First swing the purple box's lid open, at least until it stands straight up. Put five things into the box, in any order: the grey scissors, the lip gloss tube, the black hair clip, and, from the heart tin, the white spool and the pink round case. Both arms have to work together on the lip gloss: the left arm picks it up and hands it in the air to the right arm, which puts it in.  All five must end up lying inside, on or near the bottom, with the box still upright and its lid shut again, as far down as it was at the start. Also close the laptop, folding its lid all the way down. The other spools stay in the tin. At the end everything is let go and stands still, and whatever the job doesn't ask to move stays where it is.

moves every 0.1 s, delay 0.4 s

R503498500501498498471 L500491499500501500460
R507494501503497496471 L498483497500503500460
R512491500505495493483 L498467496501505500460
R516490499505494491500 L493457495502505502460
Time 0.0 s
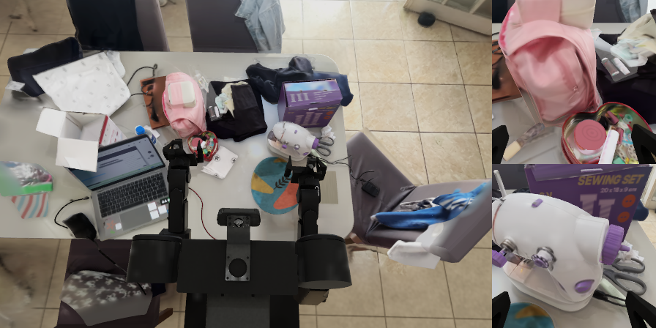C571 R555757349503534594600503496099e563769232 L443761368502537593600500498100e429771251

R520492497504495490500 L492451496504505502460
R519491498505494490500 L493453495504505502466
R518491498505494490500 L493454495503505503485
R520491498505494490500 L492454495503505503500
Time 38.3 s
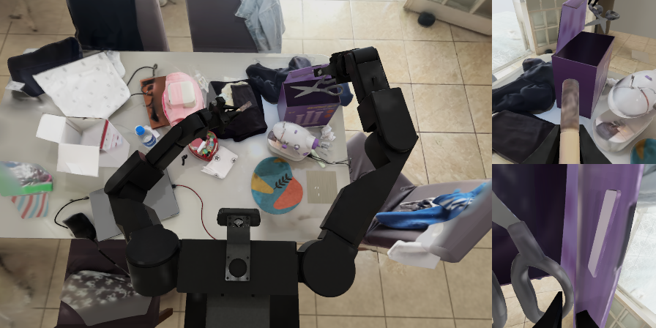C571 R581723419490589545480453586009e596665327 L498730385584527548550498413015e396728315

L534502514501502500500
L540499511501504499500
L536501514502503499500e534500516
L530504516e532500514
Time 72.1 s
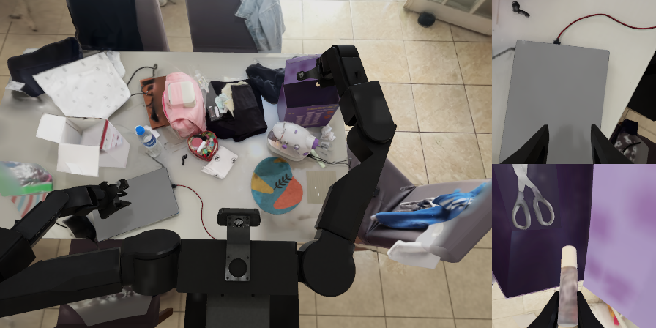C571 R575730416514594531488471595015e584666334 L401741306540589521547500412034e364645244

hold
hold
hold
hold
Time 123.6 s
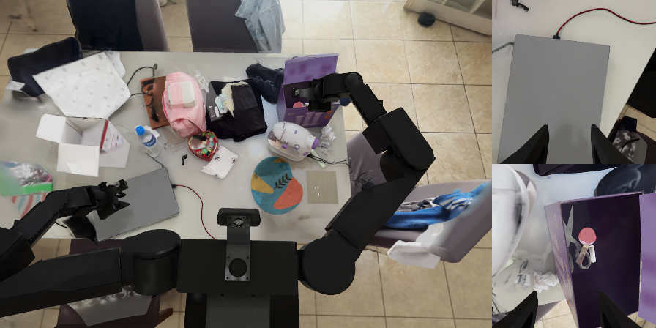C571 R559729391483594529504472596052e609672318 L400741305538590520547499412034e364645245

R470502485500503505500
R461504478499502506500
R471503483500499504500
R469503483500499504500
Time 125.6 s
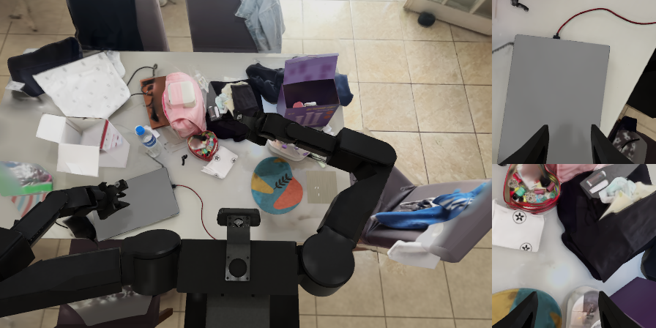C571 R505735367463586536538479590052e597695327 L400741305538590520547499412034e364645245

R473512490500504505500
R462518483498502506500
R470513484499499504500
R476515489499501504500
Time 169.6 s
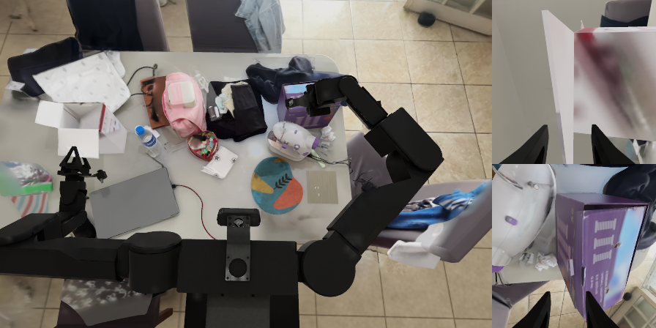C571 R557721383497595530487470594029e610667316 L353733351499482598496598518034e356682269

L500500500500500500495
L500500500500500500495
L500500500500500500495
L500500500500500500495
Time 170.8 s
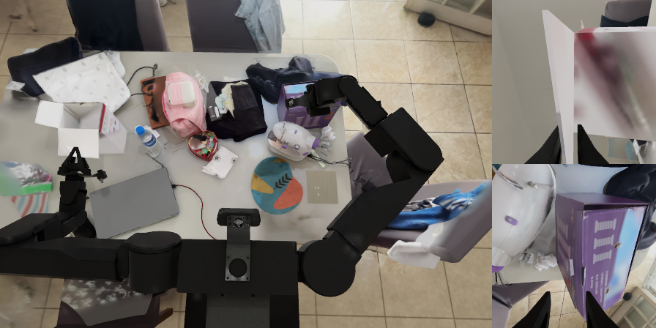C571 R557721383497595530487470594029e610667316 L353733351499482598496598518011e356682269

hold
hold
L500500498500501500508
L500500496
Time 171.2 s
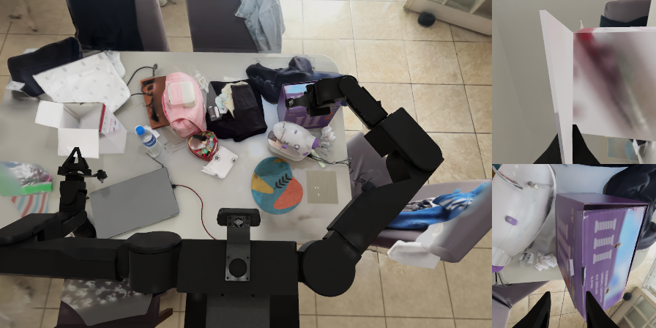C571 R557721383497595530487470594029e610667316 L353734351499482598496598518004e356682269

L500500492
L500501488499502500500
L501502485499503500500
L500502482
L500500483498502500500
L501500484498503500500
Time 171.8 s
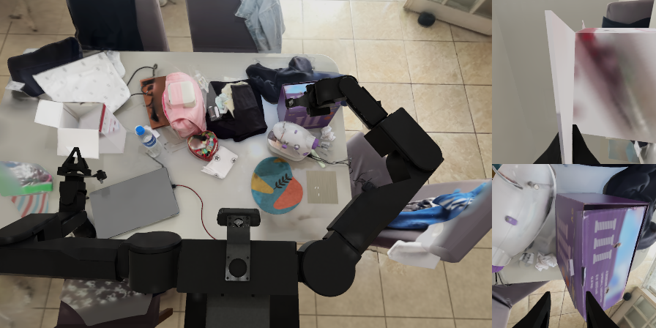C571 R557721383497595530487470594029e610667316 L354733350500481598497598519004e356682269

L501500487
L500501489
L501501489499501500500
L501500487499502500500
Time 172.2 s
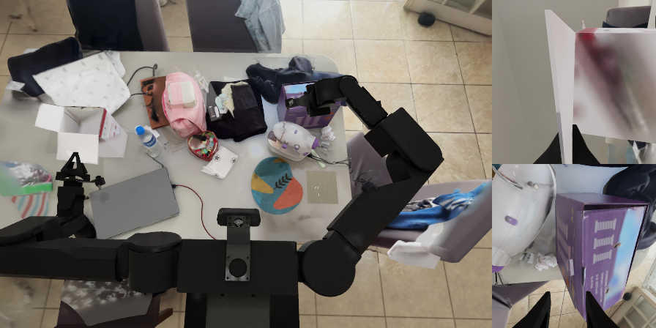C571 R557721383497595530487470594029e610667316 L354733346504481598498598519004e356682269

L500500490
L500500491
L500500491
L500500492
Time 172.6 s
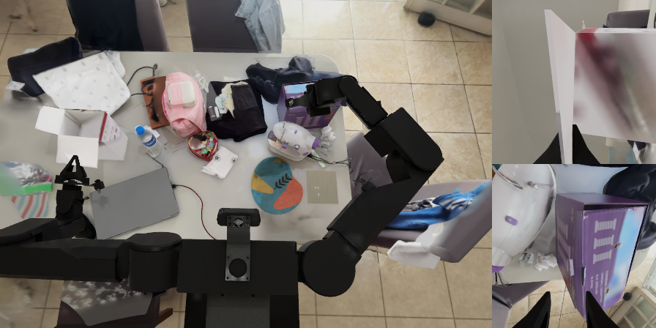C571 R557721383497595530487470594029e610667316 L354733343505480598498598520004e356681268

L500500494
L500500495
L500500495
L500500495
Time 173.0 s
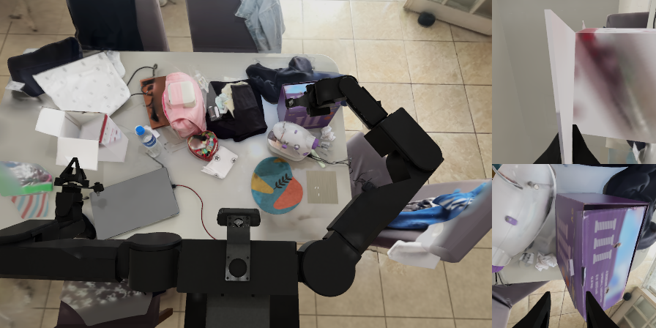C571 R557721383497595530487470594029e610667316 L354734341506480598498598520004e356681268

L500500495
L500500497
hold
hold
hold
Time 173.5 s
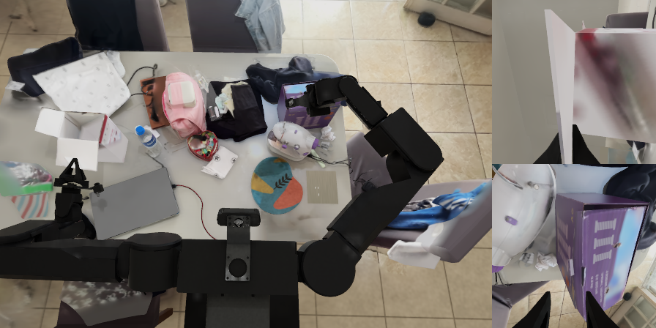C571 R557721383497595530487470594029e610667316 L354733340506481598498598519004e356681268

L500500499499501500540
L500500499499501500540
L498500500500499500528
L501502500500500500508
L503503501
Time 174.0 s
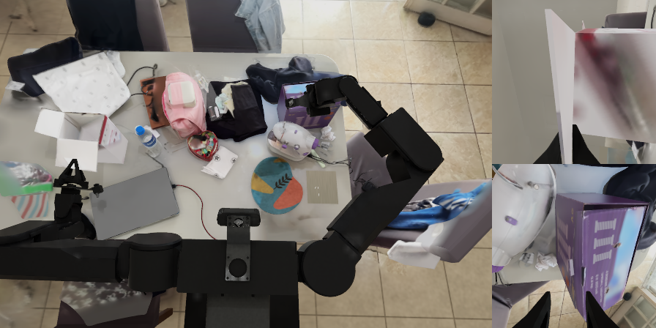C571 R557721383497595530487470594029e610667316 L354733340507481598498598519010e356680268

L501503501
L500501500
L500502496
L500503492498500500500
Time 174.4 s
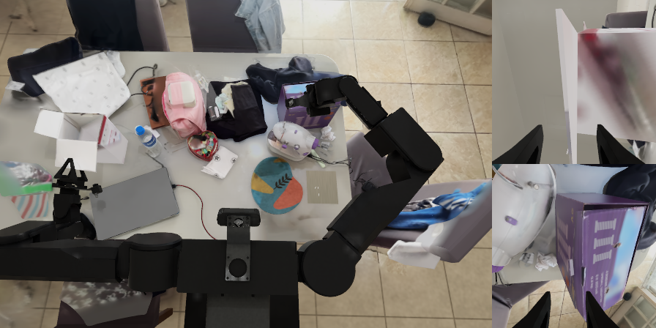C571 R557721383497595530487470594029e610667316 L353733340506481598498598519043e356679268

L499506483496499499500
L499505476495499499500
L499502473492499500500
L499499474489498500500
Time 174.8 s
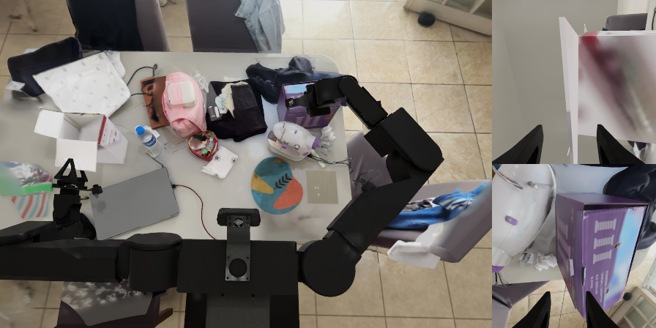C571 R557721383497595530487470594029e610667316 L354733339507482598498598519043e356679268

L502495477487498499500
L503493480487497499500
L504493486491498499500
L504495489492499499500
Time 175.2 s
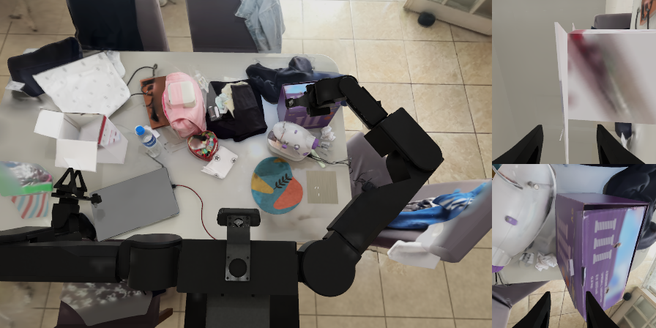C571 R557721383497595530487470594029e610667316 L353736330505490599498599510043e356676267

L503497490492499499500
L502495490493499499500
L501494491494498500500
L502496493496498499500
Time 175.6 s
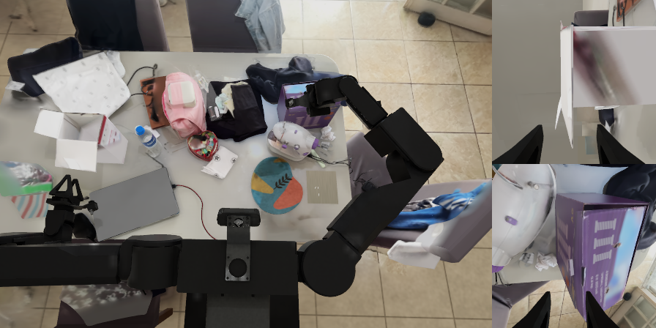C571 R557721383497595530487470594029e610667316 L354734324502506600499600494043e357665264

L503497493495500499500e503487491
L502497493494499499500e504485489
L500490498
L501491500
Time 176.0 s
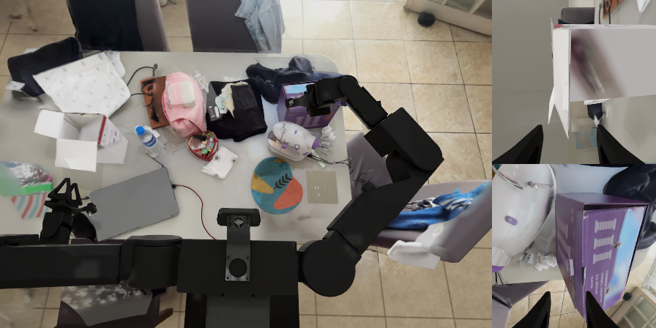C571 R557721383497595530487470594029e610667316 L354734320500515599500599485043e359659263

L501496502
L501496502
L501496502
L501496502
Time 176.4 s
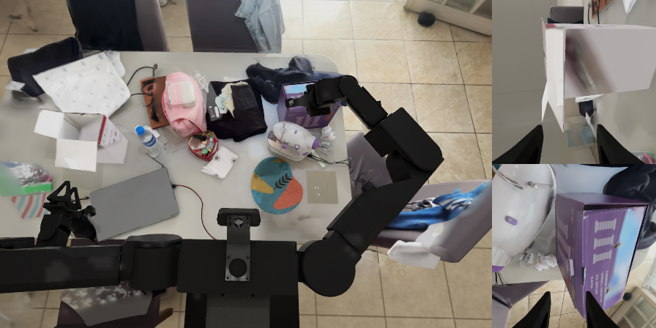C571 R557721383497595530487470594029e610667316 L354734317499522598501598478043e359655261

L501497501
L500498501
hold
hold
hold
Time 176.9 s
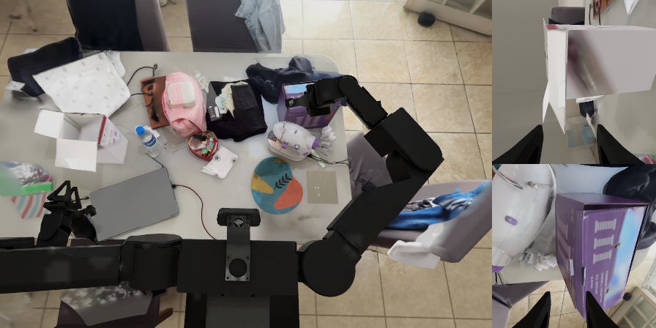C571 R557721383497595530487470594029e610667316 L355733318499521598501598479043e359655261

hold
hold
hold
hold
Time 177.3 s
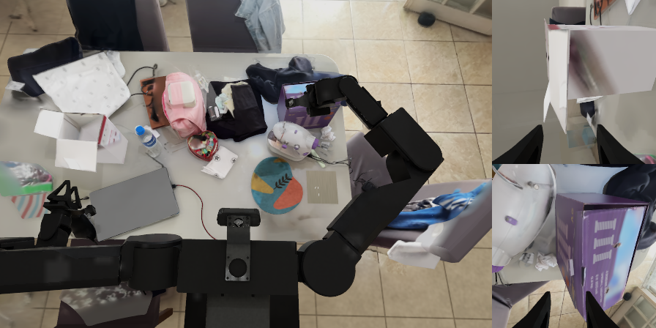C571 R557721383497595530487470594029e610667316 L355733318499521598501598479043e359655261

hold
hold
hold
hold
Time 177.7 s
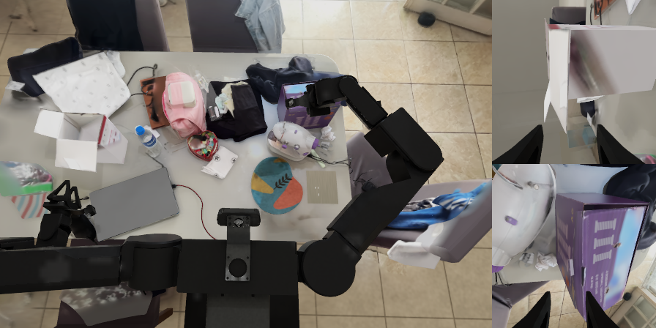C571 R557721383497595530487470594029e610667316 L354733318499521598501598479043e359655261

hold
hold
hold
hold
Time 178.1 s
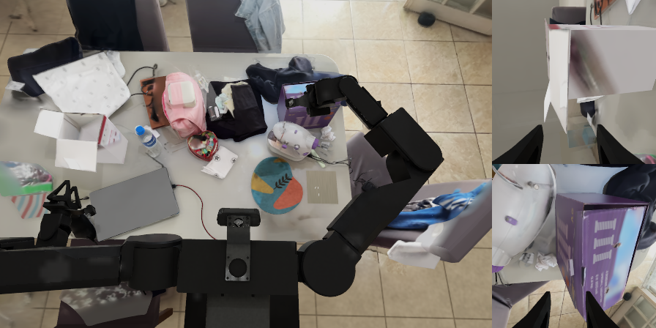C571 R557721383497595530487470594029e610667316 L354733318499521598501598479043e359655261

done
